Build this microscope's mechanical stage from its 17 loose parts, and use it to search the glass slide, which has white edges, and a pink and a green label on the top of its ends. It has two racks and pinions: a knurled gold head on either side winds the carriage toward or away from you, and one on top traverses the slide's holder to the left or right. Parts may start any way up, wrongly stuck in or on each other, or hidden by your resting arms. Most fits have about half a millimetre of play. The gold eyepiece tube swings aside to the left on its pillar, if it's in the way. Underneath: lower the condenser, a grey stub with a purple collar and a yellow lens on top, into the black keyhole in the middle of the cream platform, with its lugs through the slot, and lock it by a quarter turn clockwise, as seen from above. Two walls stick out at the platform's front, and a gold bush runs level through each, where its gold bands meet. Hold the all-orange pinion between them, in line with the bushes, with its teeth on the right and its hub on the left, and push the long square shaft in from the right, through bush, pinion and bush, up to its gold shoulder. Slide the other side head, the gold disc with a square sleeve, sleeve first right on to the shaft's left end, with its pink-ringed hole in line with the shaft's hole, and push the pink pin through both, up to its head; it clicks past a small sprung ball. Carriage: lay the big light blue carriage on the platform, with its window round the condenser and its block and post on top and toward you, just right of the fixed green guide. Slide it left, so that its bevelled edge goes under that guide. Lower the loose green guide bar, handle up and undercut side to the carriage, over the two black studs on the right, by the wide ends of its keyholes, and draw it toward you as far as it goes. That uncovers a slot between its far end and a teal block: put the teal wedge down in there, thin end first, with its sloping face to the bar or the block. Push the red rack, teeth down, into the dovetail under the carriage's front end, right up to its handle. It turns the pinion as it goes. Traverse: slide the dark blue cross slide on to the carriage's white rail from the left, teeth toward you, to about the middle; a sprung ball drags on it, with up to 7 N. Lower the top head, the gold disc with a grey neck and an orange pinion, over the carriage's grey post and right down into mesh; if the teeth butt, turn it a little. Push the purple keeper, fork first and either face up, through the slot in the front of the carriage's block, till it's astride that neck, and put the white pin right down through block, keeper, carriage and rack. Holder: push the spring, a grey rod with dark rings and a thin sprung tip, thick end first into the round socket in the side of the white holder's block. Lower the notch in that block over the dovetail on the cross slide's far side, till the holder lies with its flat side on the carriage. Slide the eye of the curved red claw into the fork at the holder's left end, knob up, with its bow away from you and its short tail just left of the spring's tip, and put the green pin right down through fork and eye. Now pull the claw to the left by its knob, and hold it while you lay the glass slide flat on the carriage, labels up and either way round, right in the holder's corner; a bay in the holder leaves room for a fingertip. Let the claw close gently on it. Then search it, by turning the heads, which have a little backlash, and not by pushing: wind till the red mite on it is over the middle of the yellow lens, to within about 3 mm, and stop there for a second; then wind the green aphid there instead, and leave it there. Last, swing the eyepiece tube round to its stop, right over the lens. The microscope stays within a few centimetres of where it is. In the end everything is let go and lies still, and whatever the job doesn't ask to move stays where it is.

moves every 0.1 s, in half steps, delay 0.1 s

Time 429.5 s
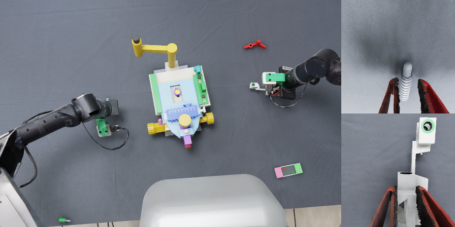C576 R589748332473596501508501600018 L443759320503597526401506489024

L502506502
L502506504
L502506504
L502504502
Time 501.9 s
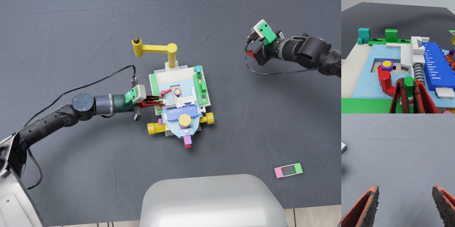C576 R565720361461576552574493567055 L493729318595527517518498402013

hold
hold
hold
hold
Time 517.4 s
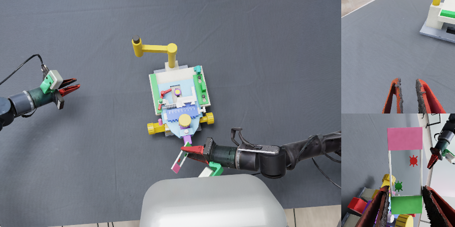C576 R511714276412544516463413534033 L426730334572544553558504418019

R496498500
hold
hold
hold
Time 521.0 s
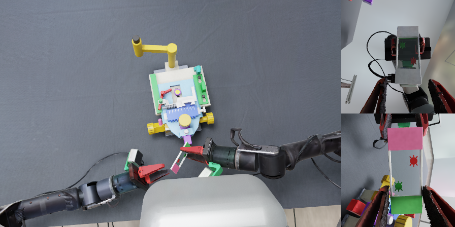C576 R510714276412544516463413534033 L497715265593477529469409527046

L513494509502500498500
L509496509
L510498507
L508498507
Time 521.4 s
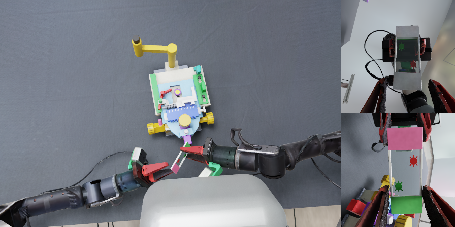C576 R510714276412544516463413534033 L499714266593475529467410528046

L510498507
L508498507
L508498507
L508498507
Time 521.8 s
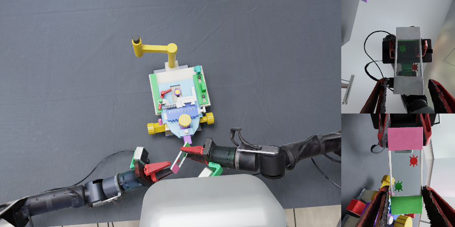C576 R510714276412544516463413534033 L501714267592475529467410528046

L508498507
L506496504
L506496504
L506496504
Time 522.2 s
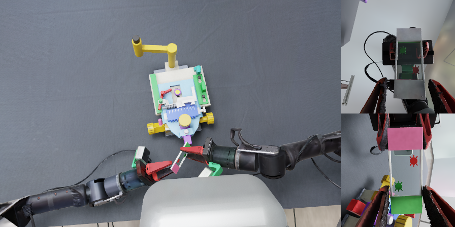C576 R510714276412544516463413534033 L502714267592476529467410528046

L506496504
L506496504
L506496504
L506496504
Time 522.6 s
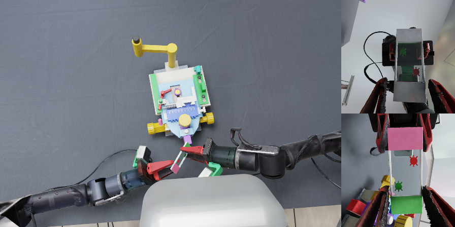C576 R510714276412544516463413534033 L503714267592476529467410528046

L506496504
L506496504
L506496504
L506496504
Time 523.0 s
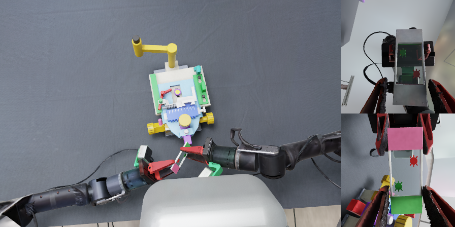C576 R510714276412544516463413534033 L504713268592476529467410528046

L504498504
hold
hold
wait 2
L500500502502500502460
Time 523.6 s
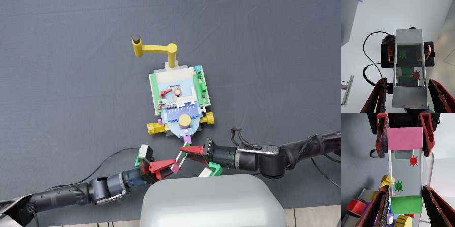C576 R510714276412544516463413534033 L504713268592475529467410528046

L500500502502500500460
L500500500502500500467
L500500500500500500467
L500498500500500500467
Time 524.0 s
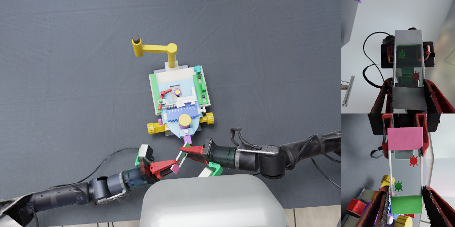C576 R510714276412544516463413534033 L504713268593476529468409527034

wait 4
R500500498500498500523
R500500498500498500523
R500500500500500500519
hold
hold
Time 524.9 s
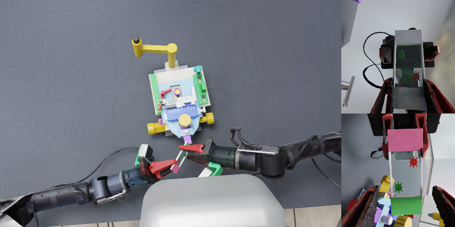C576 R510714276411544516463413534055 L504713268593476529468409527034

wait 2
R510494499
R522490496
R528488496
R528488496
R526486496
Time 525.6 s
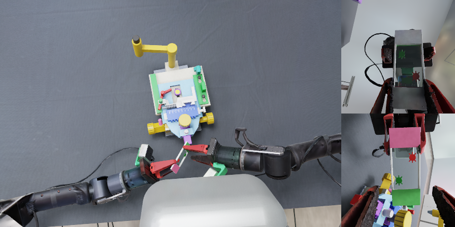C576 R513712275412544516463413534055 L504713268593476529468409527034

R520488495
R518484497
R516476495
R516470497
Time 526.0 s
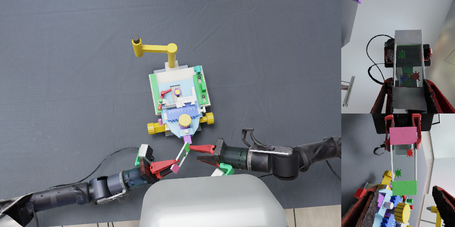C576 R517710275412544516463413534055 L504713268593476529468409527034

R510480497
R504478498
R500474498
R500468498
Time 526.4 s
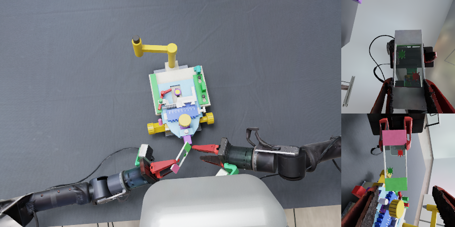C576 R519705274411544516463413534055 L504713268593476529468409527034

R502476500
R502488500
hold
hold
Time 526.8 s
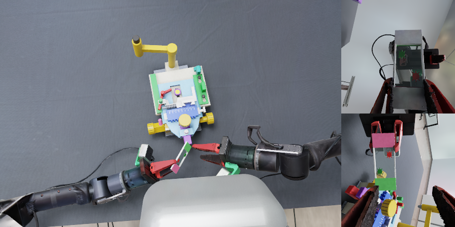C576 R519701274411543516464413533055 L504713268593476529468409527034

hold
L498506500504500504490
L492520497511500517490
L482540499524498534490
L466558502537496549490
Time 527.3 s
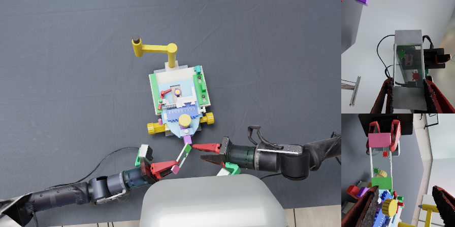C576 R519701274411543516463413533055 L504716268594482528475406522034

L447574506546496561490
L427584511551498572490
L402588519555500580490
L380588528558502584490
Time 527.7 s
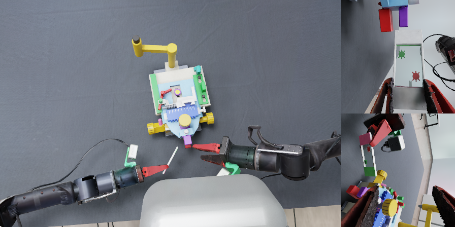C576 R519701274411543516463413533055 L495731268595516528520403489034

L357582534558504588490
L343568537554504588490
L335550537546504585490
L335532535540506581490
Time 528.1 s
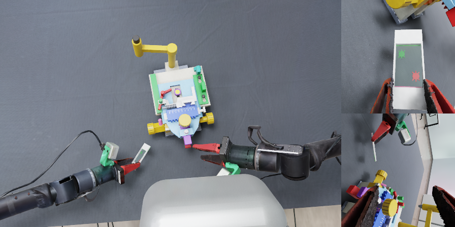C576 R519701274411544516463413533055 L469748273573557539568444454034

L345516531533506572490
L366502527526504560490
L396494519519502545490
L437492510512502527490
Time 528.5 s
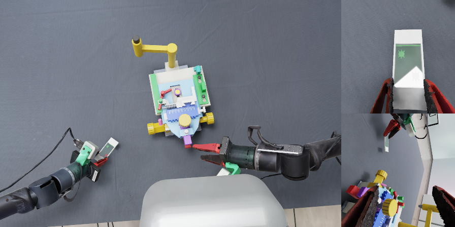C576 R519701274411544516463413533055 L442752278543575550581492443034

L474494504505500510490
L492496501
hold
L498498502
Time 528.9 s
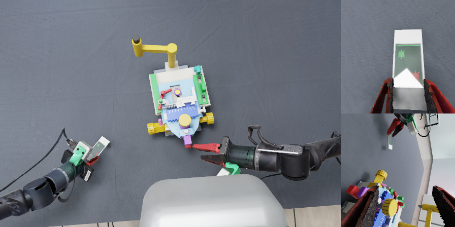C576 R519701274411544516463413533055 L437751279537576553582500442034

L498498504
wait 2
L498506500
L498512500
L500516498
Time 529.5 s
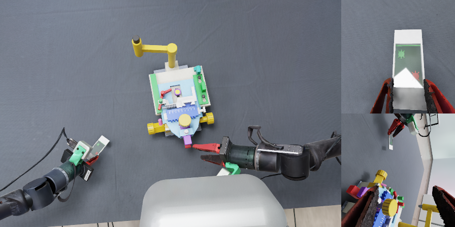C576 R519701274411544516463413533055 L437751280537576553581501442034

L500520496
L504518496
L504518496
L504516498
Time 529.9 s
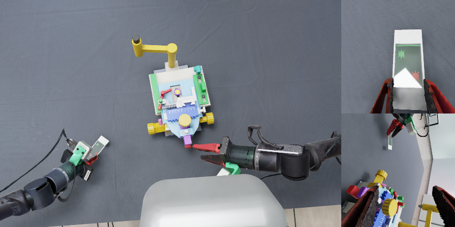C576 R519701274411544516463413533055 L436753280536576554582502442034

L504514496
L504512496
L504512496
L502512498
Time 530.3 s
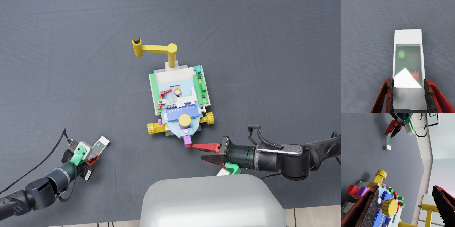C576 R519701274411544516463413533055 L436755280536576554582502442034

L502512498
L502512496
L504512496
L504512496
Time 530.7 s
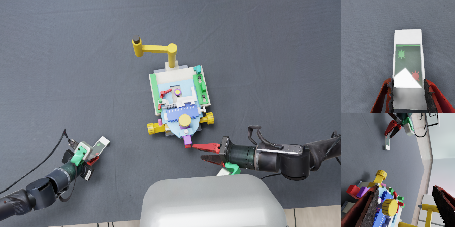C576 R519701274411544516463413533055 L436756280536576554582502442034

L504510498
L502510496
L502510496
L502512496
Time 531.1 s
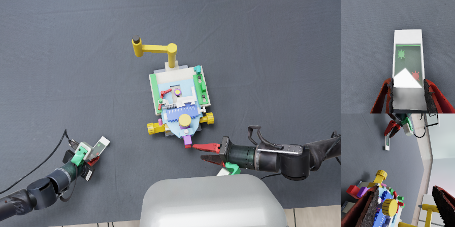C576 R519701274411544516463413533055 L436757280536576554582502442034

L504512498
L504512498
L504508496
L504506496
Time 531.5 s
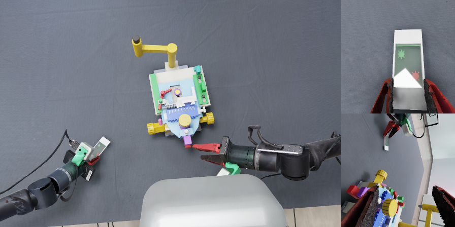C576 R519701274411544516463413533055 L436758280536576554582502442034

L502506496
L502506496
L502506496
L502504498
hold
L500500500500500500523
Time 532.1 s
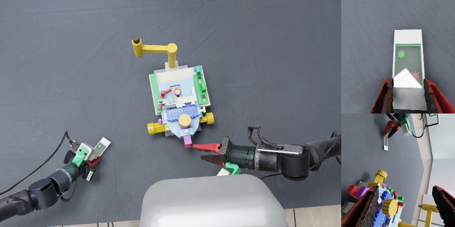C576 R519701274411544516463413533055 L436759279537576553581501442034

L500500500500500500523
L500500500500500500519
hold
hold
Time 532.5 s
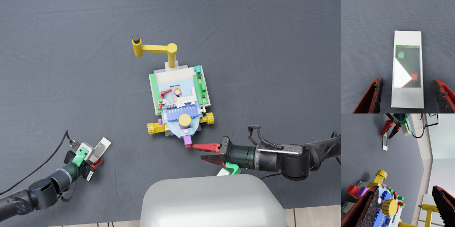C576 R519701274411544516463413533055 L437759279537576553581501442055

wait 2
L496490496
L494478494
L493470491
L488466493
L486464493
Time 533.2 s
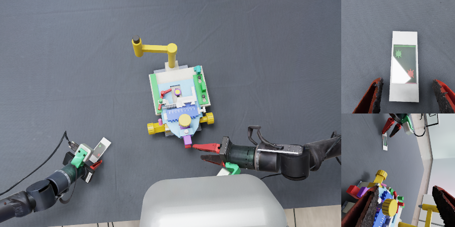C576 R519701274411544516463413533055 L436756278537576553581500442055

L490472497
L490472497
L492470493
L490466493
